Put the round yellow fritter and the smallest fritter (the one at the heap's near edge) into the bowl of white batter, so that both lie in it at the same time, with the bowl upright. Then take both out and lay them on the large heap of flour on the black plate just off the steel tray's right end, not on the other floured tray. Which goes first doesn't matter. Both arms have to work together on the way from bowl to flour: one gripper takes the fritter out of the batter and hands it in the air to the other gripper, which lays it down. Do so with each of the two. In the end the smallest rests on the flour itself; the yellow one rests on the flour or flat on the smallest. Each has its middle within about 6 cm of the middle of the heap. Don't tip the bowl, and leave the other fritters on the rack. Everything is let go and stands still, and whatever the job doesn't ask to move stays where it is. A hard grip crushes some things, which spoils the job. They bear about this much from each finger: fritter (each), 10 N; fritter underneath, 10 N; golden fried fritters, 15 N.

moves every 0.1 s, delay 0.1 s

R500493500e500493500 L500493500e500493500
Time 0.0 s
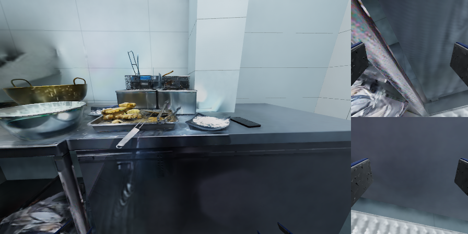C515 R594649341497539592596474514087e614628200 L396644342497535594595531491086e393631198 E500515

R501482502e500487501 L501489499e502486499
R501478502e501483501 L501486499e502482499
R500479502e501483501 L501485499e501482500
R500479502e500483501 L501484499e501482500
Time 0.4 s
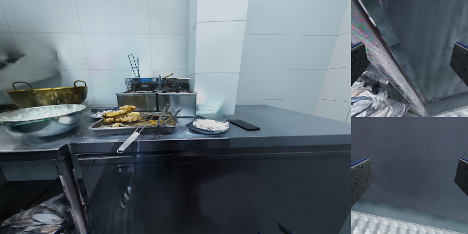C516 R596648341498539592596475513087e614627200 L398643343498535594595531490086e393630200 E500515

R501479502e500483501 L500484500e501482500
R501479502e501482501 L500484500e501482500
R500479501e501482501 L501484499e501482500
R500479501e500483500 L501484499e501482499
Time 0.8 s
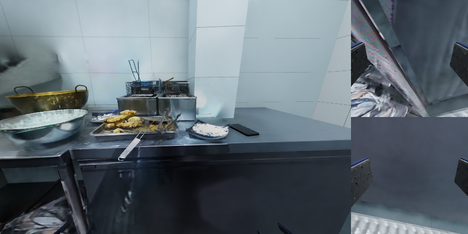C515 R596648338497539592596475514087e616627197 L398643339497535594595531491086e395630195 E500515

R501480502e500483501 L501484500e502483500
R501479502e500483501 L501484500e501482500
R500479501e500483501 L500484499e501482499
R500479501e501482501 L500484499e501482499
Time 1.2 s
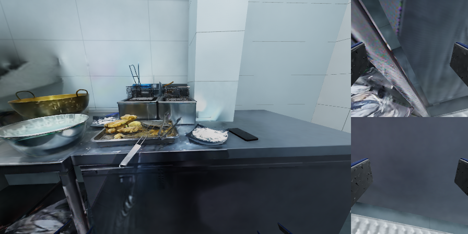C515 R595650340498539592596475513087e613630199 L397645342498535594595531490086e393633199 E500515

R500479502e501482501 L501485500e501482500
R501479502e500483501 L501484500e501482500
R501479501e500483501 L500483499e502482499
R500480501e500483500 L500484499e501482499
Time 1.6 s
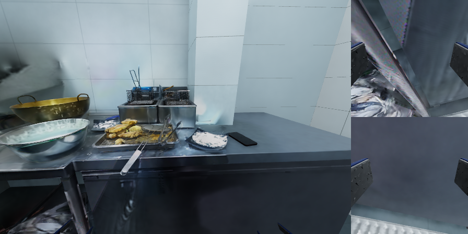C517 R598651338497539592596475514087e617631197 L400646339498535594595531491086e397634196 E500515

R500480502e500483501 L501485499e501482500
R501479502e501483501 L501484500e501482500
R501485501e501488501 L501490500e501488500
R500492501e500495501 L501497499e501495499
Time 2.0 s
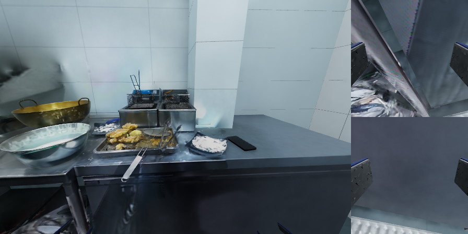C516 R597648338497539592596475514087e617628198 L399643339498535594595531491086e396631196 E500515

R500496502e500499501 Le502498499
R501496502e500499501 Le502498499
R501496501e500499500 Le501499500
R500497501e500499500 Le501499500
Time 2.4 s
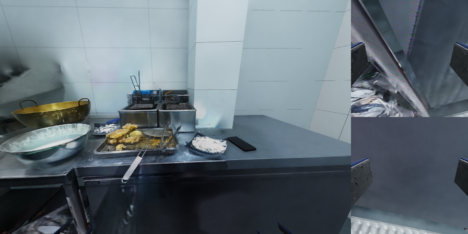C516 R597649338497539592596475514087e617628198 L399644339498535594595531491086e396631196 E500515

R500498501
R500498501
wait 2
R500492500e500492500 L500493500e500493500
R500485500e500485500 L500486500e500486500
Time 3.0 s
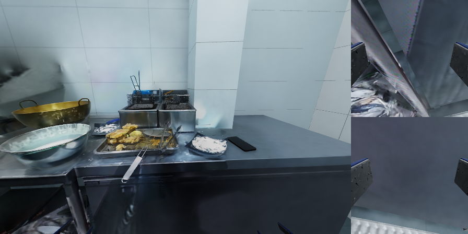C516 R597648338497539592596475514087e617627198 L400643339498535594595531491086e396630196 E500515

R500482500e500482500 L500482500e500482500
R500482500e500482500 L500482500e500482500
R500482500e500482500 L500482500e500482500
R500482500e500482500 L500482500e500483500
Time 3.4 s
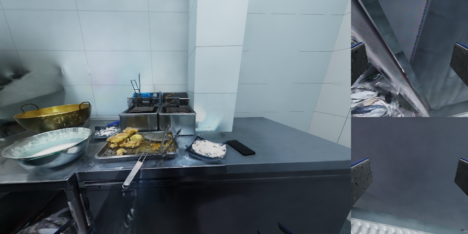C516 R595647339497539592596475514087e614627198 L398643341498535594595531490086e393630198 E500515

R500482500e500483500 L500482500e500482500
R500483500e500482500 L500482500e500482500
R500483501e500482500 L500482500e500482500
R500482501e500483501 L500482500e499482500
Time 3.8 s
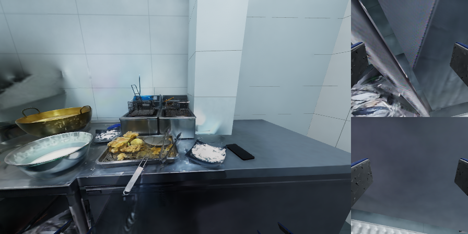C515 R600646339497539592596474514087e620626199 L403641339497535594595531491086e400629196 E500515

R501482500e500482500 L500482500e500483500
R500482500e500482500 L500482500e500483500
R499482500e500482500 L500483500e500482500
R500482500e500482500 L500483500e500482500
